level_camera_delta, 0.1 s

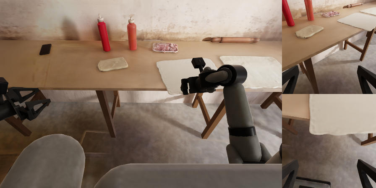R 233 441 469, -10 78 62, 99 0 15, 89. L -385 389 367, 60 21 77, 79 1 -62, 89. Base. Camera 572, 0 72 70, 100 0 0

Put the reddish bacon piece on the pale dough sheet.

R500500500500500500499 L500500500500500500499 B510500500
